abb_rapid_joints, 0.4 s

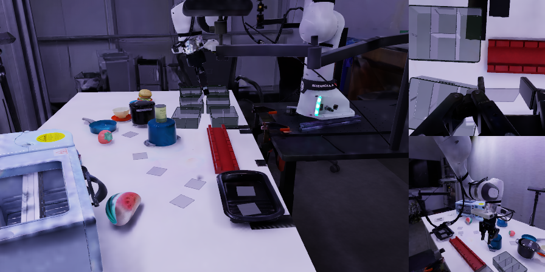R joints -41 10 37 -135 -11 128 2, 433 -32 175, -28 -3 -96, -6 100 -1, 48. Camera 500 1313 534, -4 -92 -38, -100 5 0
MoveAbsJ [-40.5,10.4,37.2,-134.9,-11.0,127.7,2.4], vmax, fine, tool0;
g_MoveTo 48.0;

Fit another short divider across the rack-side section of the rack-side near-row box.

MoveAbsJ [-37.8,28.2,30.9,-120.2,-18.6,98.9,4.4], vmax, fine, tool0;
g_MoveTo 35.3;
